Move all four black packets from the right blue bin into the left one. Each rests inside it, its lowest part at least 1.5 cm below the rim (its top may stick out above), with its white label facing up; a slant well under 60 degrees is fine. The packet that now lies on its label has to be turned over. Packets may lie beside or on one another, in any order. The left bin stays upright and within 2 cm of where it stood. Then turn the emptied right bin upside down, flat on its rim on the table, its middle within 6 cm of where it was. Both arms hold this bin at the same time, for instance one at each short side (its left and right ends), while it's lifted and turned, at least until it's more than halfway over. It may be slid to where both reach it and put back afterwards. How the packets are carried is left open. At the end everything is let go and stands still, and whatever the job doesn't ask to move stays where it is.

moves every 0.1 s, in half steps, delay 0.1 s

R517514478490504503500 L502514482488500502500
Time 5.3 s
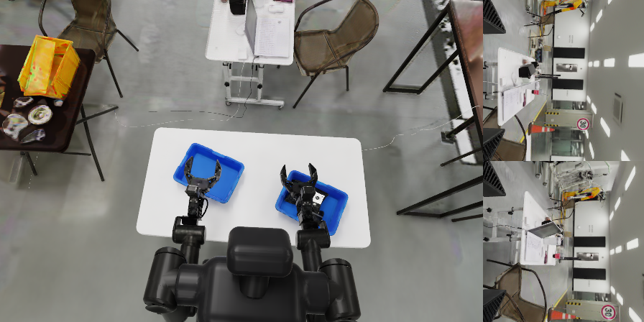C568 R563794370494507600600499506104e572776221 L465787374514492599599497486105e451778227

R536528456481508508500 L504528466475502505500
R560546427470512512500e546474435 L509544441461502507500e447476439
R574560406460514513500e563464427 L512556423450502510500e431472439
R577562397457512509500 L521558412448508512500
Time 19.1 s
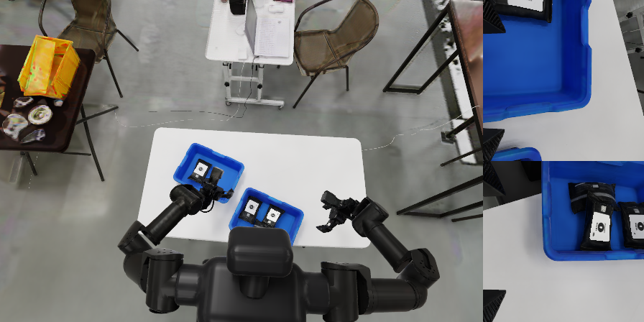C568 R594846314459591501541518589104e632737246 L483852356526584548589498455105e416766269

L615502420493506491500
L613504419491506491500
L613502421491504491500
L613502421491504491500e561532465
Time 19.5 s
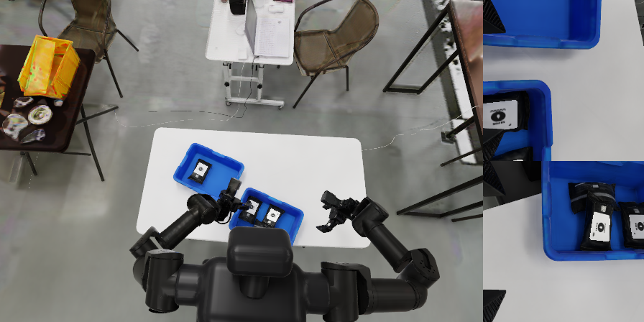C568 R594846314459591501541518589104e632737246 L505852341532584543588491453105e425772264

L615502420491504489500e563528464
L613502421493504489500
L602526426493504493500
L595550429493504495500
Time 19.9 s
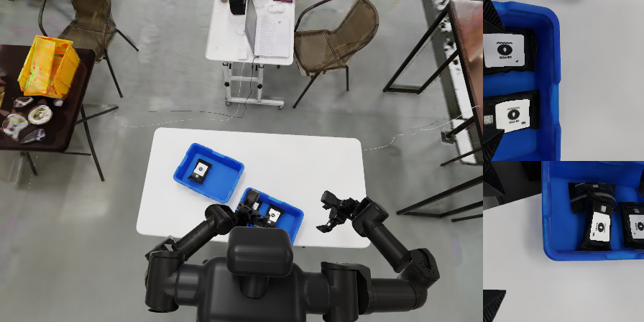C568 R594846314459591501541518589104e632737246 L528852326539584539586483451105e437777259

L563562449494502497500
L536562466
L510540485
L503514492
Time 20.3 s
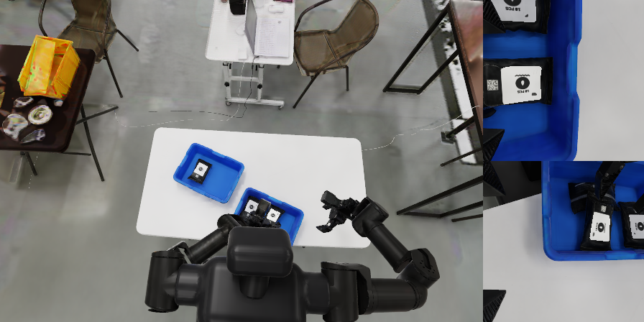C568 R594846314459591501541518589104e632737246 L539863318541584536585480451105e446779257

Le493498507
hold
L496502501
hold
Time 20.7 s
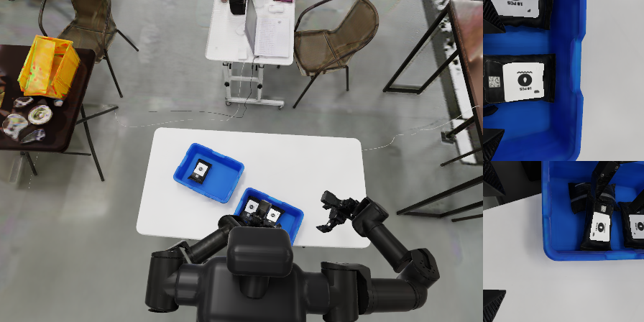C568 R594846314459591501541518589104e632737246 L540864317541584535585480451105e446779258

hold
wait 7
L507512507
L514526514500498498500
L522530519500496498500
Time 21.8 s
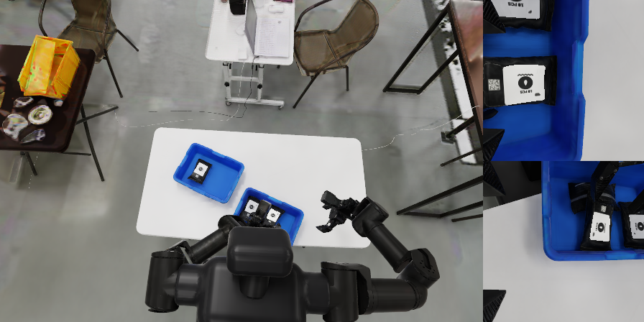C568 R594846314459591501541518589104e632737246 L540866318541584536585480451105e447779258

L522534519
L522530519500496500500
L518528518e529494530
L513516510500498500460e513494524
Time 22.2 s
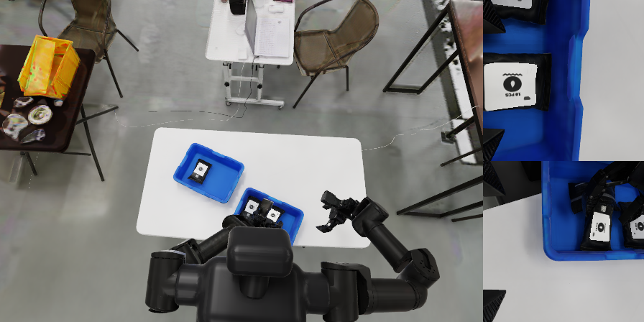C568 R594846314459591501541518589104e632737246 L544873321540584537586479454105e454779261

L503504508502502500460
L504498502502500500460
L504498500500500500460
L502500500500500500474
